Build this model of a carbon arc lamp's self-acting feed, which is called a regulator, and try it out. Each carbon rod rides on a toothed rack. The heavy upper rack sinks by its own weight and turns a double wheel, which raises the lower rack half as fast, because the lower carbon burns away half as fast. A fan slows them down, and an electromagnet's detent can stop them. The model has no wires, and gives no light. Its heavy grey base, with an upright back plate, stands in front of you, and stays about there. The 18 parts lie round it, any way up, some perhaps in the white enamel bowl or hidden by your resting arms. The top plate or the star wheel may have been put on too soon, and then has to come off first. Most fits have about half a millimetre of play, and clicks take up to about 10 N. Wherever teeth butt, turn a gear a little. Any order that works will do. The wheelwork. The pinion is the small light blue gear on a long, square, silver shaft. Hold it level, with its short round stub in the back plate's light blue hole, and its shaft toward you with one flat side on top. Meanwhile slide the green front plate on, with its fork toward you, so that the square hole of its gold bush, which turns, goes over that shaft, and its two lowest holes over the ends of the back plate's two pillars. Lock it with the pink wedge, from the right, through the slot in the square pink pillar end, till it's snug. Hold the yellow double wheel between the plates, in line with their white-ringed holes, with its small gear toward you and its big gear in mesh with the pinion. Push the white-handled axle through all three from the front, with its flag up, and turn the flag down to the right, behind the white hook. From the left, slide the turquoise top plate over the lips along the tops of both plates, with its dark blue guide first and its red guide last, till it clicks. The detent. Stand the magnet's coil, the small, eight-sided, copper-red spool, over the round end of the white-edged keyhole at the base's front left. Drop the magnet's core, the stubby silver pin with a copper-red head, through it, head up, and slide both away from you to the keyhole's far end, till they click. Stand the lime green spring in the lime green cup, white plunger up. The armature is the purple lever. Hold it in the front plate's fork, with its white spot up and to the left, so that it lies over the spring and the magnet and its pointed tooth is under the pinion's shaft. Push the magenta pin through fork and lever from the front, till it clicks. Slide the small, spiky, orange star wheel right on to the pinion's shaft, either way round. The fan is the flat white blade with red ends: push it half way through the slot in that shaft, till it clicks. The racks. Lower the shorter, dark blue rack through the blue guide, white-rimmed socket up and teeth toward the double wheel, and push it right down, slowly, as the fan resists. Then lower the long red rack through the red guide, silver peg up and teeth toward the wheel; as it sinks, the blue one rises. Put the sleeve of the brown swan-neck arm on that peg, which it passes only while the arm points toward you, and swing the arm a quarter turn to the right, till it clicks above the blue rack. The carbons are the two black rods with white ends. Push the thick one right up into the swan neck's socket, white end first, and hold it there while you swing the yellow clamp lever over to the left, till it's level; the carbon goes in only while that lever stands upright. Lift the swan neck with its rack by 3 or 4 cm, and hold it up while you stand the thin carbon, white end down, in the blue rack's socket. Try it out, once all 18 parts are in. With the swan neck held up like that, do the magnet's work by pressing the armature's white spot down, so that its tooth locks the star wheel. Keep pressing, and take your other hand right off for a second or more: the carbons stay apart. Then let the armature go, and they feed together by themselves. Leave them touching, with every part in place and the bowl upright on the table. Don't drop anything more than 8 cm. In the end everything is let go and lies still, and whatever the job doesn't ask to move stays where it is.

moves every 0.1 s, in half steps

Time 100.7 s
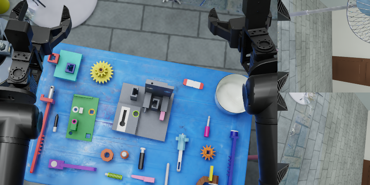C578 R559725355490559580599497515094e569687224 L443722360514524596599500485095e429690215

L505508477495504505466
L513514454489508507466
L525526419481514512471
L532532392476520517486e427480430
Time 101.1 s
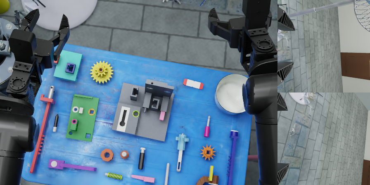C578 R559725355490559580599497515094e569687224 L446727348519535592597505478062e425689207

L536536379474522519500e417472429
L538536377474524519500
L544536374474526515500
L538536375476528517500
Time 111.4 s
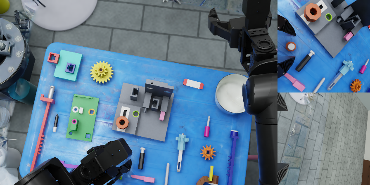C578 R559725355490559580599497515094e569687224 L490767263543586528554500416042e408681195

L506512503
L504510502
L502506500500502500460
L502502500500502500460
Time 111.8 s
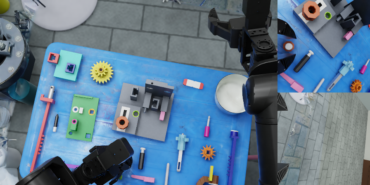C578 R559725355490559580599497515094e569687224 L491769264543586528554500416022e409682196

L500502500500500500470
L498502500500500500487
L498502500500500500487
L498502498500500500487
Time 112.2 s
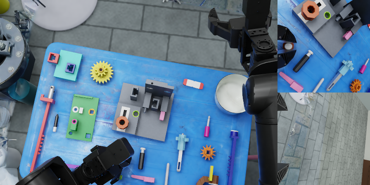C578 R559725355490559580599497515094e569687224 L491769264544585528553500415014e409682196

hold
hold
R493492479502488502460 L500476500
R487484455504478504460 L500450500
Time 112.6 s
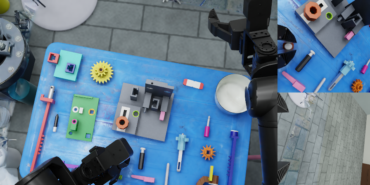C578 R557724353484558580598498521081e573686221 L490766263543586527554500416014e408681194

R483476419508462503461 L519416510499490476490
R473466392513448507477e605474401 L530400513499482456490
R480464380517446506492e606460391 L526402515496478448490
R478464378521446506500 L530404515491478443490
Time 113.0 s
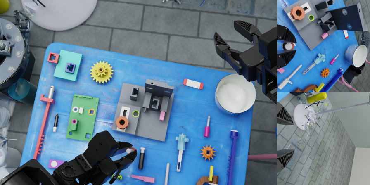C578 R552716335456548576586499551050e589682205 L496750265561573530560483421014e405678187

R474466376523448509500 L530404519487480439490
R475468376525452511500 L529404521485482439490
R478472378530454513500 L525408521483486440490
R478472378532456514500 L526408519481490440490
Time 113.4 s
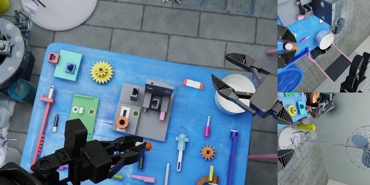C578 R544706306423524559558489581050e597674187 L504727268587539531549443434014e410677179

R478472380534460516500 L527408521479496442490
R478468382536462518500 L529406521477500440490
R476470384537464522500 L529406523475504440490
R472470384539468524500 L529408523475508442490
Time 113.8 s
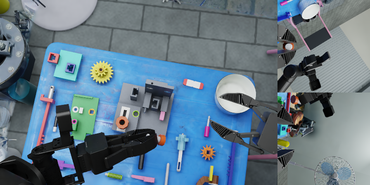C578 R538697281407498537536470588050e595674182 L511707270597503525516416448014e416681182

R466470401535474524500 L527414523478512448490
R462470418531478523500 L526420519479514454490
R459480458518488512500 L518440516484512468490
R459490495504498504500 L512460513491510479490e496510539
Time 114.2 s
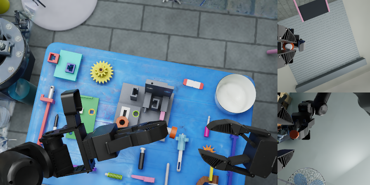C578 R531692267404481523529458586050e589678182 L515693273596478518486409461014e421686190

R476492505 L507480507497504488490e489502525
R492496501 L504494502
L502498498
hold
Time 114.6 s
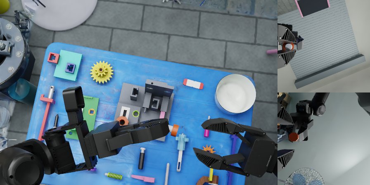C578 R529691267405481523529458586050e588678182 L515692273595475517483409462014e420686192

L502496500
L502496500
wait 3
R484498504500498502500
R471496507
R479496507
R482496504498500500500
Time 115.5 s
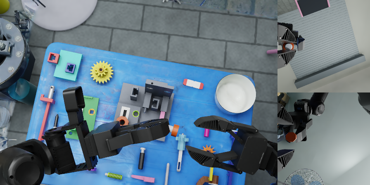C578 R525691269405480522529458586050e586679183 L516692273595475517483409462014e420686192

R481496506
R482496502
R486498502500498502500
R486498502
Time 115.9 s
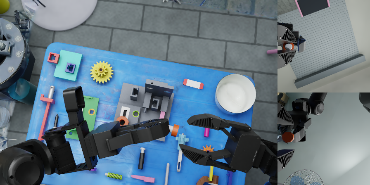C578 R521690270405480522529459587050e585680183 L516692273595475517483409462014e420686192

R486498504
R486498504
R490496503
R496498500500500500460
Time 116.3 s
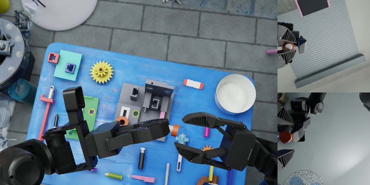C578 R519690270405480522528459587045e584681183 L516692273595475517483409462014e420686192

R498500500500500500460
R498500500498500500460
R500500500498500500479
R500500500500500500479
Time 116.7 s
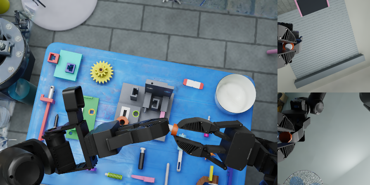C578 R519690270405480522528460587022e584681183 L515691274595474518483409461014e420686192

R500500498500500500479
hold
L502502498500502500514
L500500498500502500514
L500502500500500500511
L496502504500498502505
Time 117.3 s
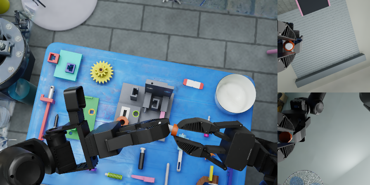C578 R519690270405480522529460587022e584681183 L516691273595474517482409461026e420686193

L498502502
hold
hold
L479506496
L461510494
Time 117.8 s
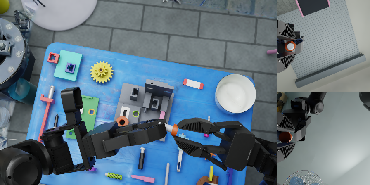C578 R519690270405480522528460587022e584681183 L513692273595475517483409461026e418685191

L431510476
L408504456
R491516511499502488490 L410496440
R482530520499504476490 L421482431
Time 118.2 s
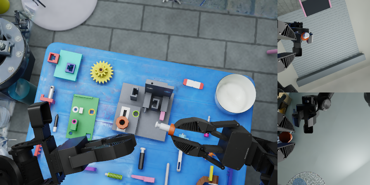C578 R517693271404486522526458587022e584681183 L496691263595475517483410461027e407677183

R474546537499506460490 L445484444
R466562550500506446490 L463490462
R464562555499504442490 L482494484
R460558557499500442490 L496498496
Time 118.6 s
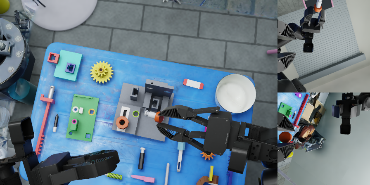C578 R510708280407527525510453588022e584681186 L490690257595475517483409462027e402671176

R457558547499494442490e504514550
R454558540497492444490e497516563
R452560524494488444490
R449558514492484445490
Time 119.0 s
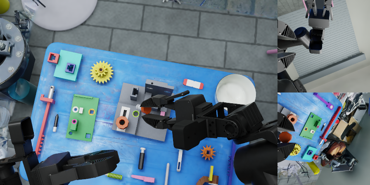C578 R502724287427566517484459590022e582685198 L490689257595475517483409462027e402671176

R448558504490480447490
R447558494488480449490
R448564488484478450490
R448564486480476450490e447498619
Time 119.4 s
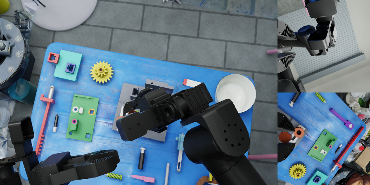C578 R493738284457590498458482589022e571688215 L490689257595475517483409461027e402671176

R457560493483478458490e457488616
R467556496486480465490
R482550498490490479490
R492542503497496492490e496488537
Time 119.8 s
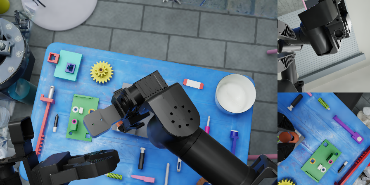C578 R486749282476596486447499585022e563686231 L490689257595475517483409461027e402671176

R502524504e513490525
R507508505
hold
hold
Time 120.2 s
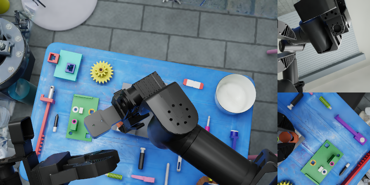C578 R487751283477596486446500584022e565685233 L490689257595475517483409461027e402671176

hold
R500498504
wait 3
R496500500502500498490
R492502499
